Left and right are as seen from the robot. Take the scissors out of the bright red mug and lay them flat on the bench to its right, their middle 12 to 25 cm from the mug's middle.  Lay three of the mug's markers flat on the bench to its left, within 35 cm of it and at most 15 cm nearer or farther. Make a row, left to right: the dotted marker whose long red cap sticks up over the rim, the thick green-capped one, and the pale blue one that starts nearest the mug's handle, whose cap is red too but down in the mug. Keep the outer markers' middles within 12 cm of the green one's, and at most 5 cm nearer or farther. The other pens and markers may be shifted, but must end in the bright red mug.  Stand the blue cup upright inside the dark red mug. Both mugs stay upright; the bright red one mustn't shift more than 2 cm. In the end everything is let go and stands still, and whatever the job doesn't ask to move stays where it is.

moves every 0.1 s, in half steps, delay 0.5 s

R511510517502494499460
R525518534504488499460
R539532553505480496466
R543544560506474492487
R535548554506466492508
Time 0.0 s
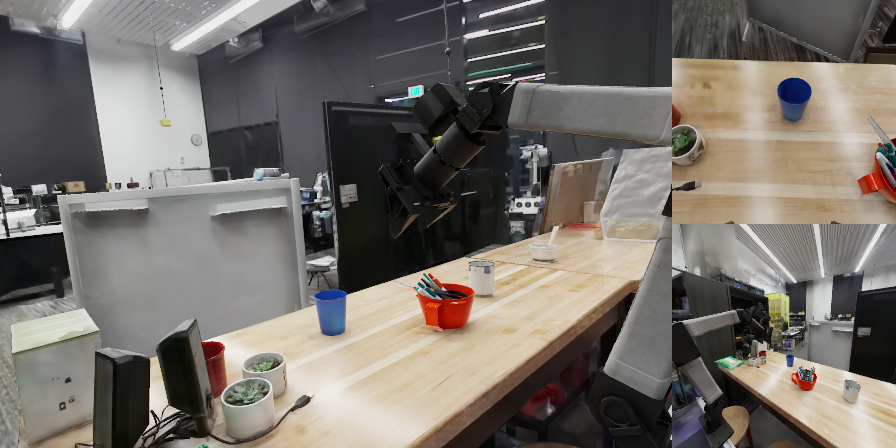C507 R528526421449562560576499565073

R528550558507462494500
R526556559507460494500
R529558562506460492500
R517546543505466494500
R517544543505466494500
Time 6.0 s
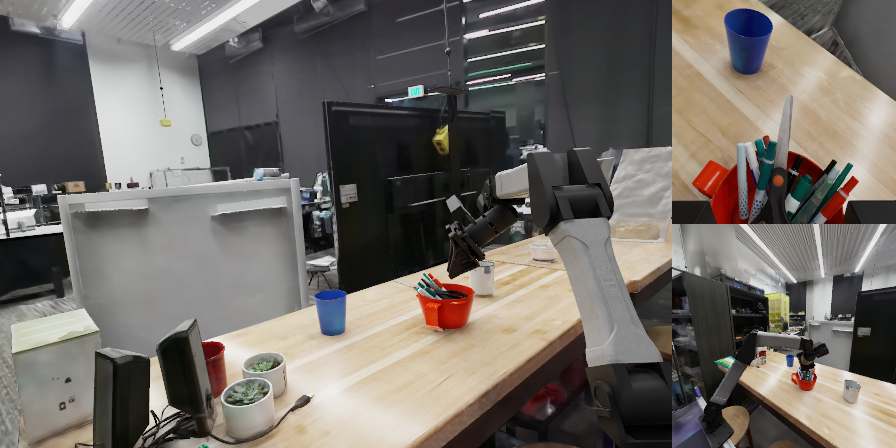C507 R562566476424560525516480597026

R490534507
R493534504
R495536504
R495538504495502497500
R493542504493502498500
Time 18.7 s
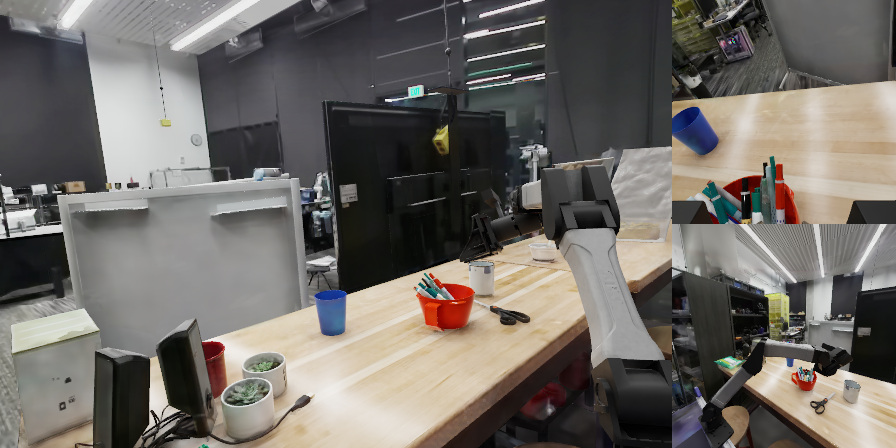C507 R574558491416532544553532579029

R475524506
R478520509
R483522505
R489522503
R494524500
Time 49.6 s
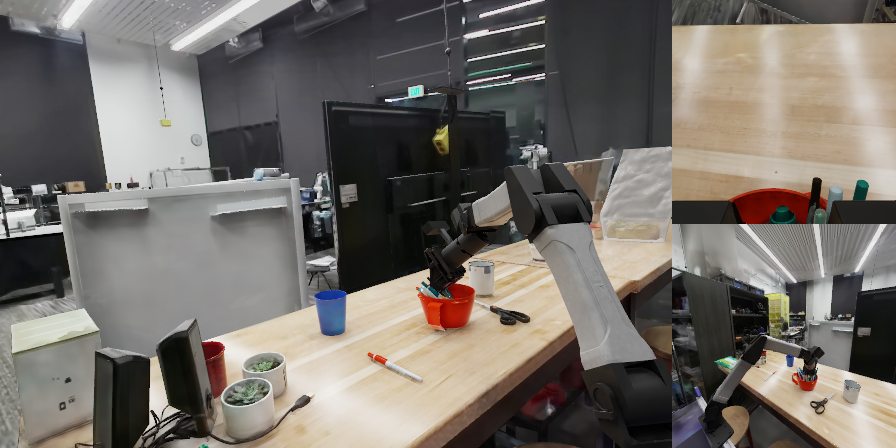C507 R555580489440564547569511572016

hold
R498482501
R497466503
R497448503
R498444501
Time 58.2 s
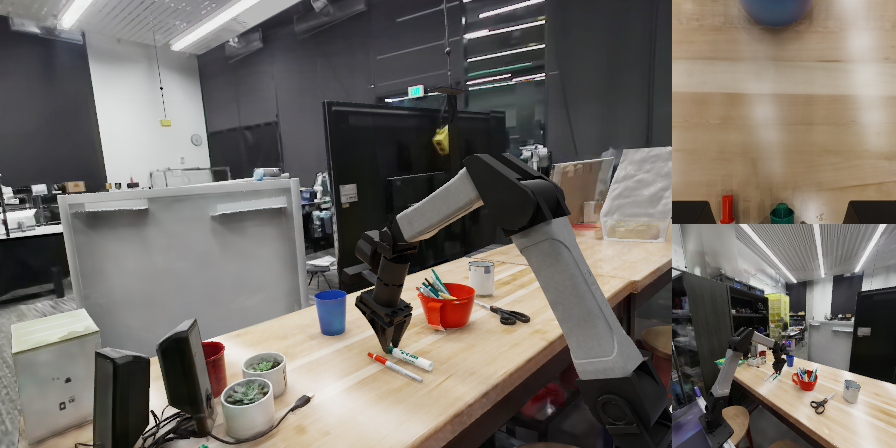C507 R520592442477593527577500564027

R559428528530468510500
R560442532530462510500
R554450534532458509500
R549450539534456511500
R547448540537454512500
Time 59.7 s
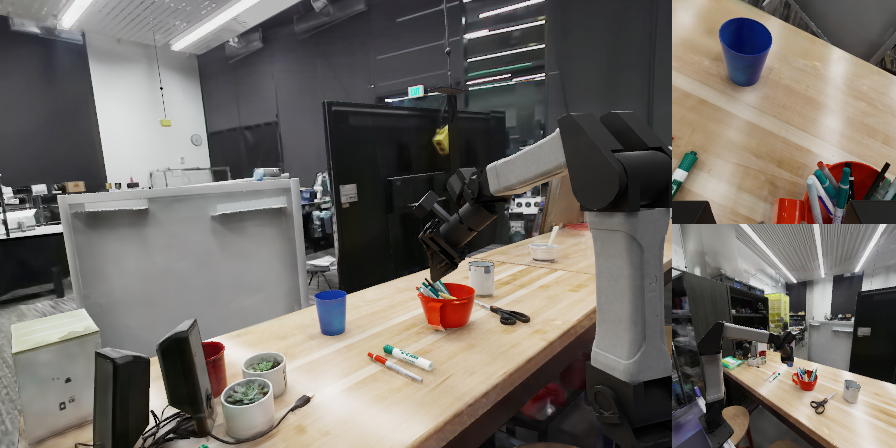C507 R551559458441564549545475586027

R491526519506484505500
R487534520501488504500
R489540520499492502500
R491540519498494501500
R491542517
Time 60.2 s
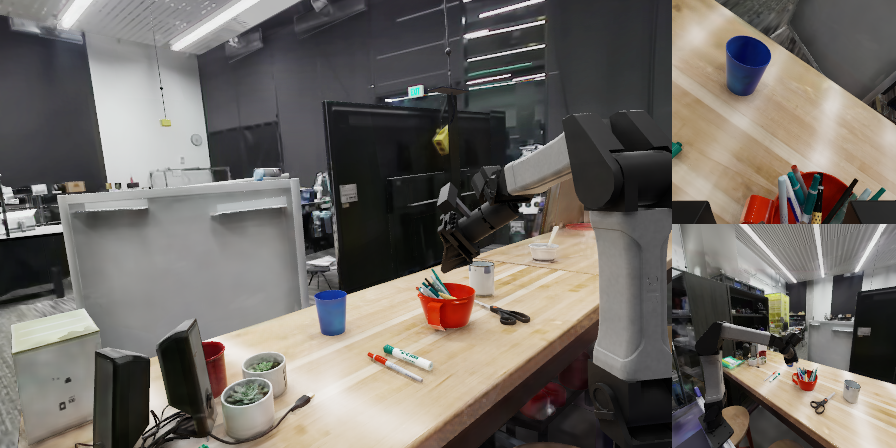C507 R556554461431554548534465587027

R494540514
R495540510496496501500
R494536508494496500500
R495536506494496500500
R495534506494496500500
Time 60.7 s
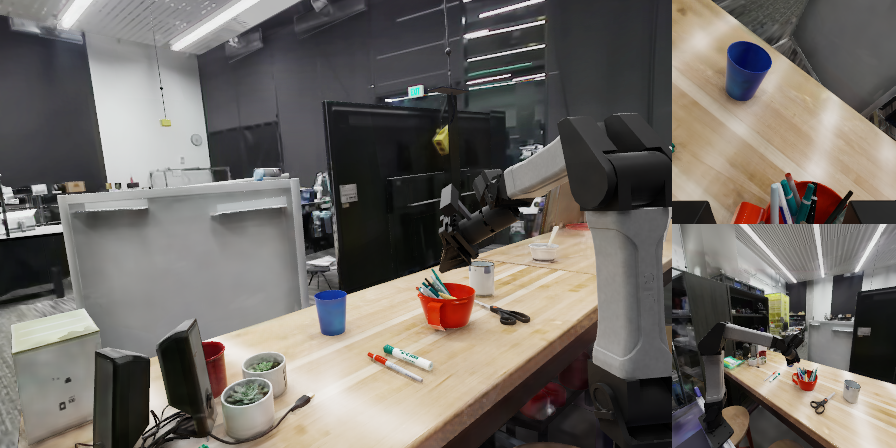C507 R554556464428551547531462587027

R495532504494496500500
R497526503
R498516501
R498504501
hold
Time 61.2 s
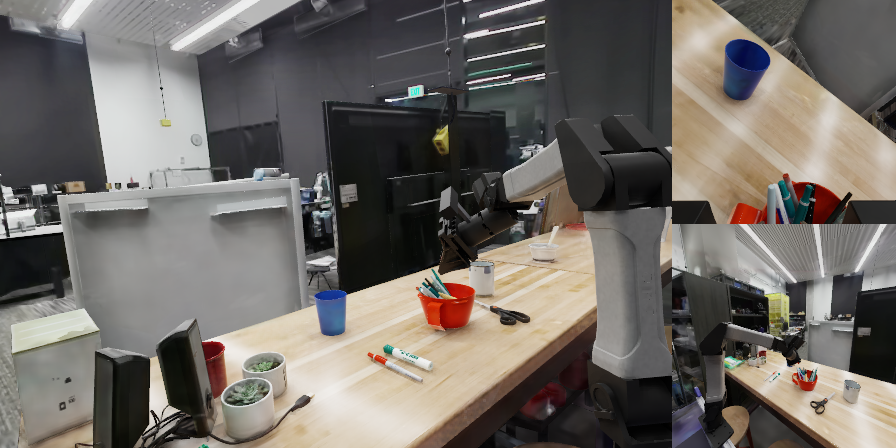C507 R554557465428551547530462587027

hold
R487514504500502500489
R474526510500504500489
R476526509500504500494
R479532513498508501508
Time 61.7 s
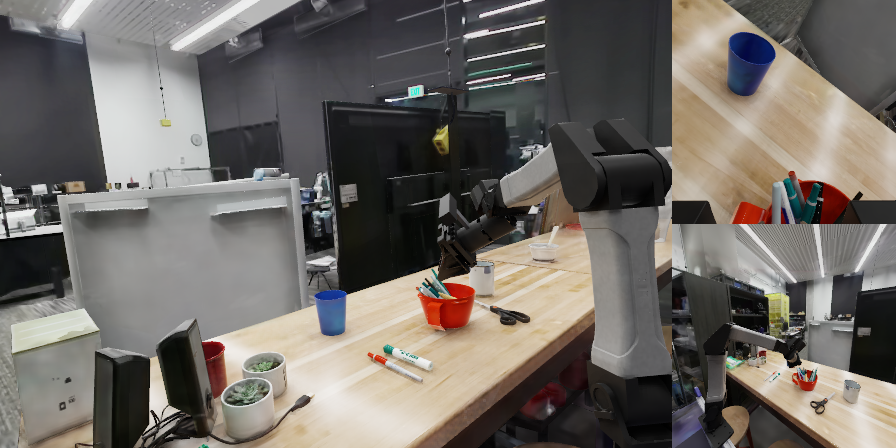C507 R554561465427552545529464589027

R489526518500510500500
R495520518499510498500
R495520518499508498500
R496520516499508498500
R498518515499508498500
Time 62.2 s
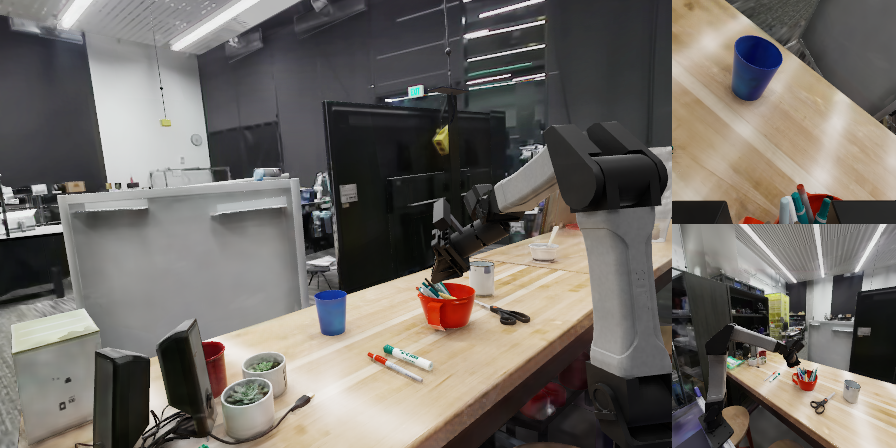C507 R549564465426552543527464589018

R498520515499508498500
R498522513498506499500
R500522513498506499500
R501520510498506499500
R502514508498506499500
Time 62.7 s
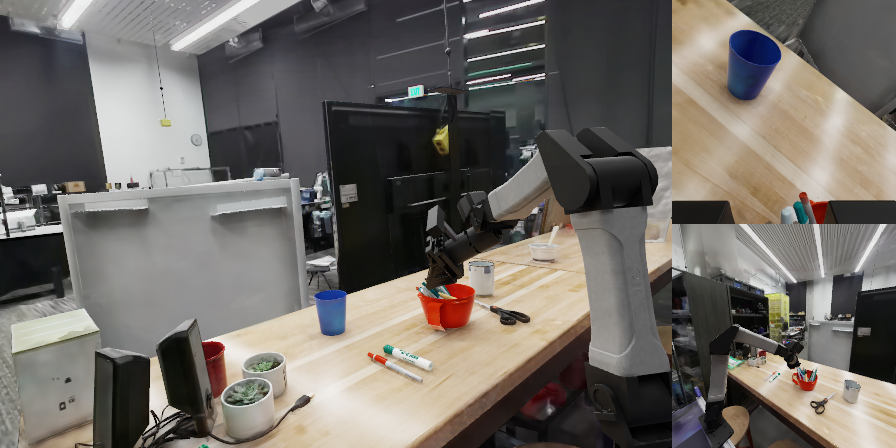C507 R547567468427551545529463589016

R502508506499506498500
R503506503498506499500
R503506503498506499500
R505508503498506499500
R505508503498506499500
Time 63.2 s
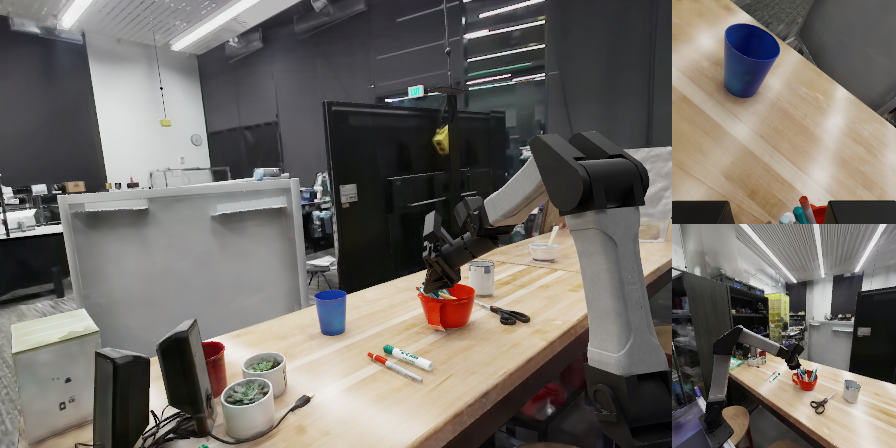C507 R546570470427551545529463588016

R504508501
R502506501
R502504499
hold
hold
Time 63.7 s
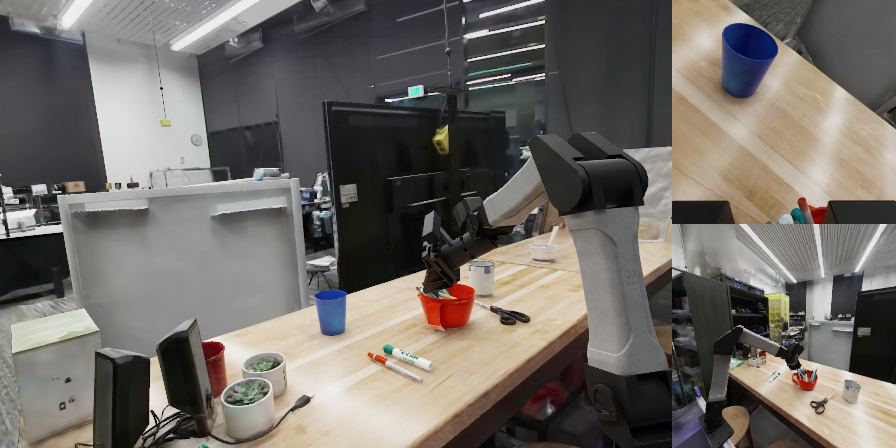C507 R546570470428551546530463588016

hold
R500498500500500500484
R500498500500500500484
R500500500500500500494
R500498500500500500495
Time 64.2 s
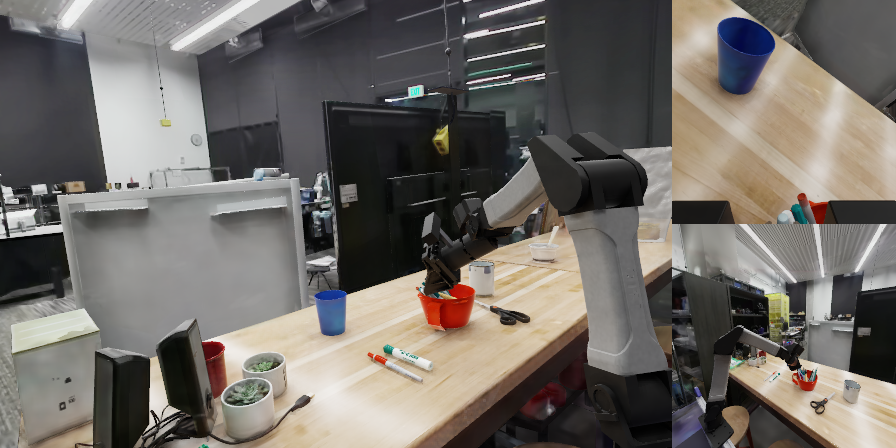C507 R547571470429552547531464588016

R500500500500500500495
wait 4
R489486499
R479472498
R472456498
R468442497
R472426498
R480416497
R493398498
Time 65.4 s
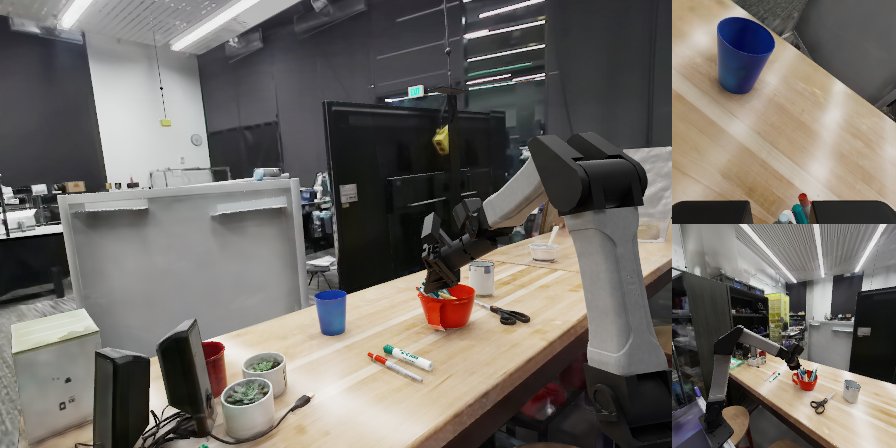C507 R546571470429553547531464588006

R501384496
R500386485499504498495
R495396470494508495495
R485436448482516489495
R478472434470522484495
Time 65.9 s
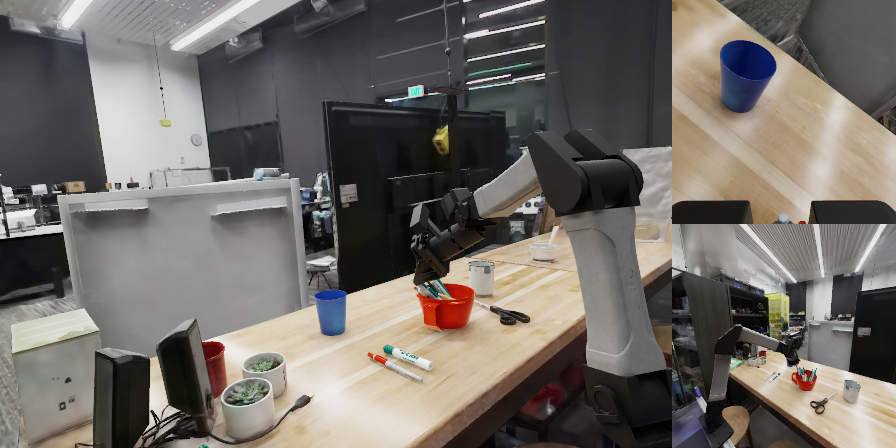C507 R540563471429553545530465589006

R479502429465530479495
R486516431462534478495
R495528443462538476495
R501534454463540475495
R502550470463540474495
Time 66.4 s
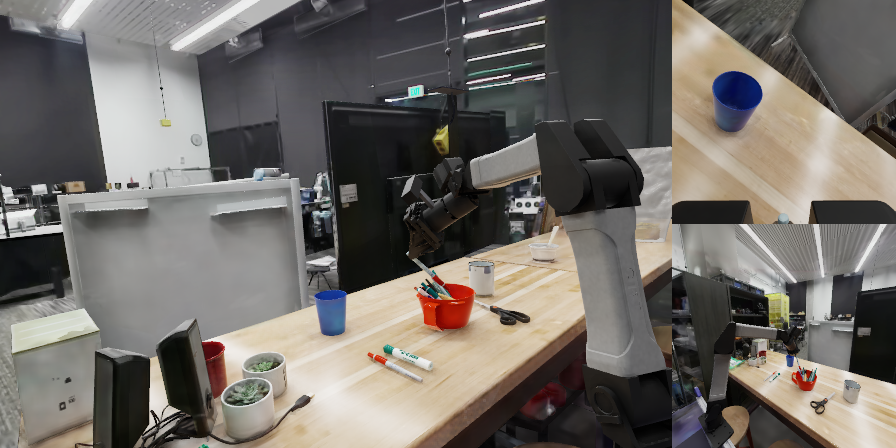C507 R536549468433558546533467589006

R503568476460540472495
R506576479458540473495
R506574477459540475495
R506566477461538474495
R502560479463538475495
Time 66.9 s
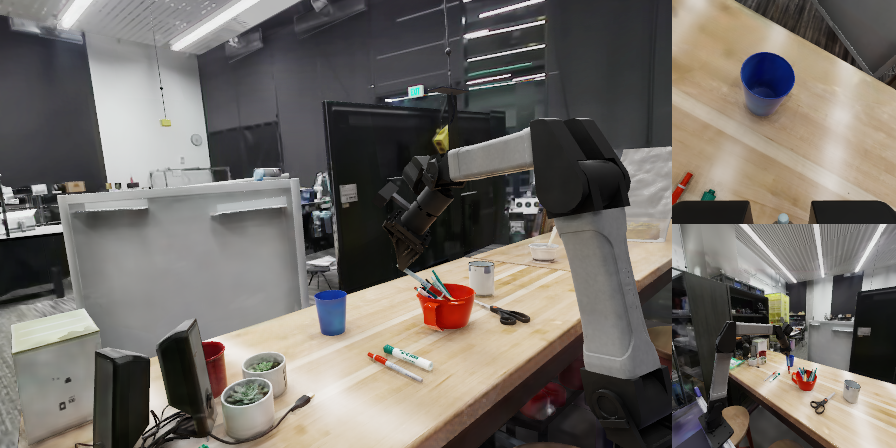C507 R530555458450576542545481587006

R498560478463536475495
R499562475463536475495
R501562475463536475495
R503556474464534477495
R506536477474526483495
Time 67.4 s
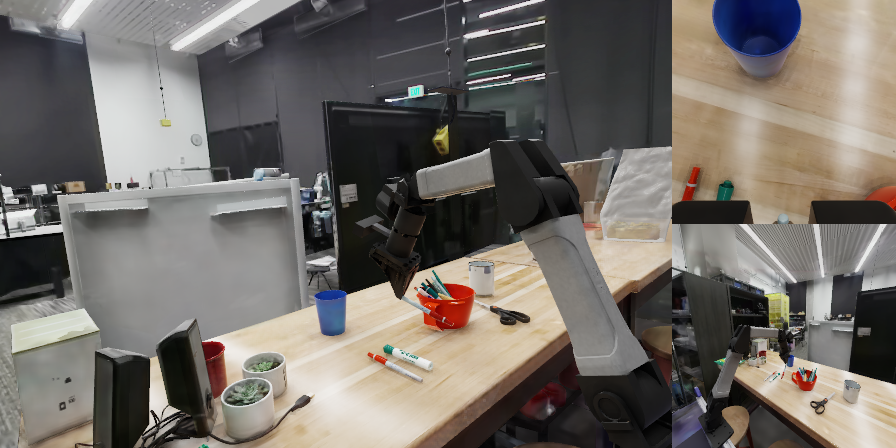C507 R528572455471591529561494579006

R509526481484516488495
R509518483492510494495
R505516490497504497495
R502516493
R499510498
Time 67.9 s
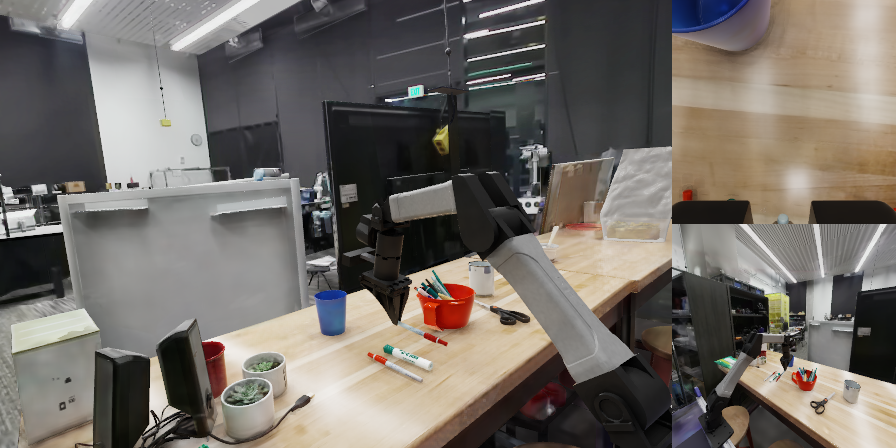C507 R525586454488599512574500567006

R495508504
R497512503
R499512502
R497512503
R499508502
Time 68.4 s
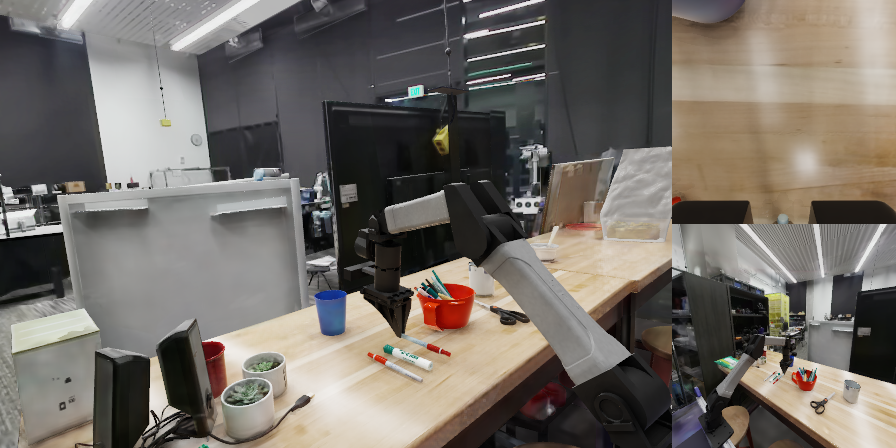C507 R527590451492599508577501564006

R497500505
R497496505
R497494505
R497494505
R497494505
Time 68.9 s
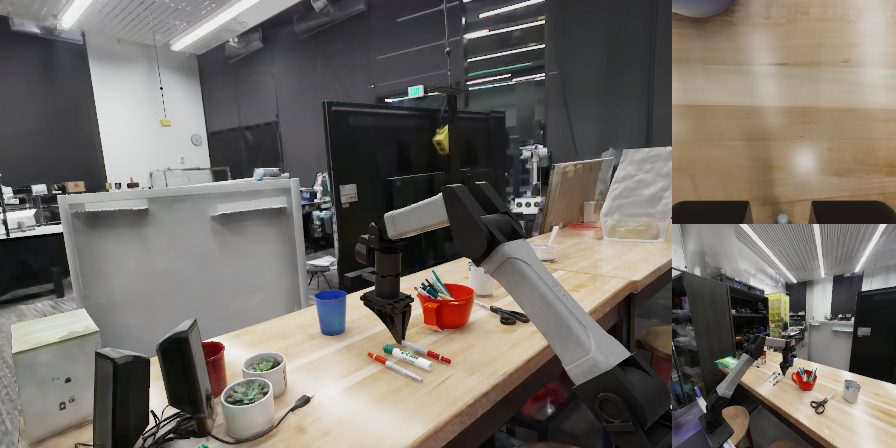C507 R527594451493599508577501564006

R497494505
R497494505
R497494505
R497494505
R497492503
R497494503
R499494502
R499494502
R498494501
R500494500
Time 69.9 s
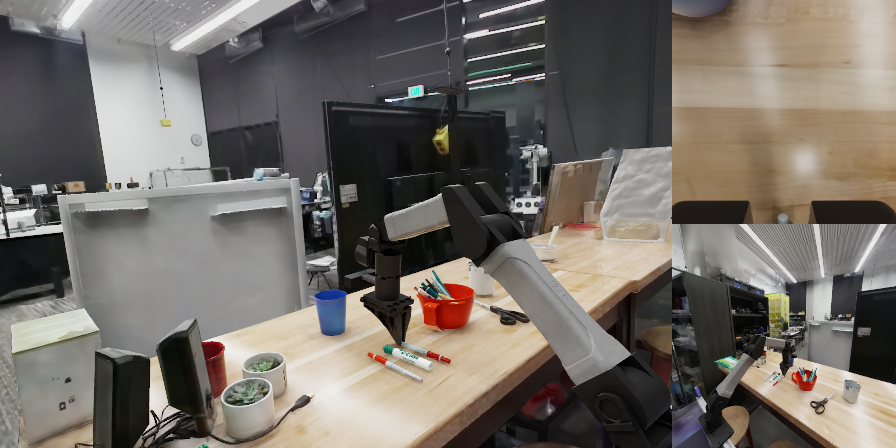C507 R527594451492599508577501564006

R500494500
R500494500
R501496498
R503498495
R503498495
R503498495
R503498495
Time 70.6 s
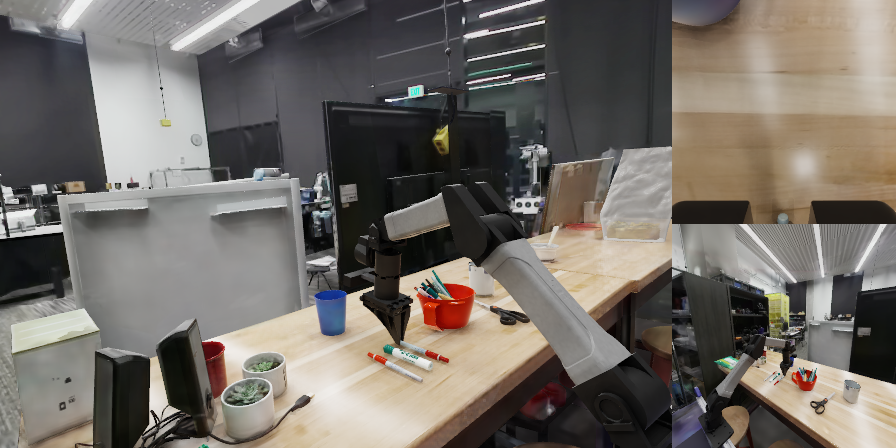C507 R526594452491599510577500564006

R503498495
R501498496
R501498498
hold
hold
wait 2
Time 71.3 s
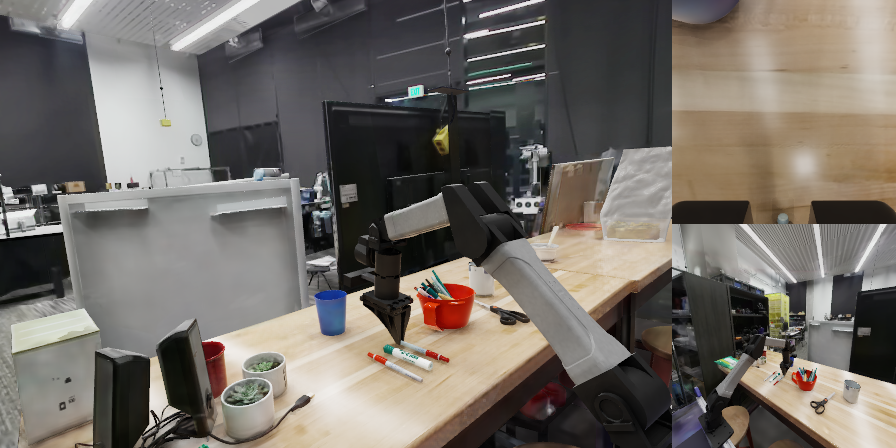C507 R527594451492599509577500564006

R500498500498500501519
R500498500498500501519
R500496500500500500517
R499498502
R497498505
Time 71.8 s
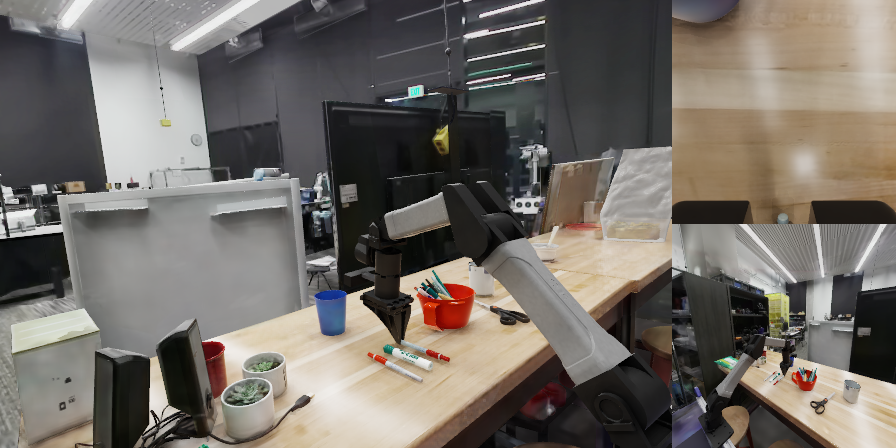C507 R527594451492599509577500564006

R497498505
R497498505
R497498505
R497498505
R497498505
